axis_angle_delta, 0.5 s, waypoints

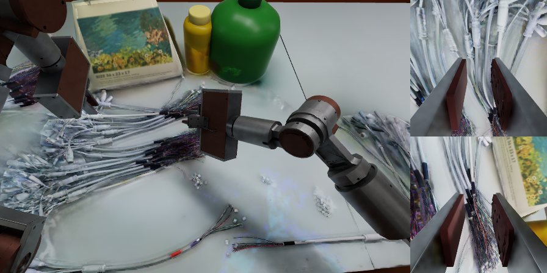R 624 94 131, 57 61 -55, 73 -7 68, 21. L 659 346 140, 10 -2 -99, 99 2 10, 19. Camera 303 87 587, 49 -7 -87, -6 -100 4

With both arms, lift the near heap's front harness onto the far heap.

done
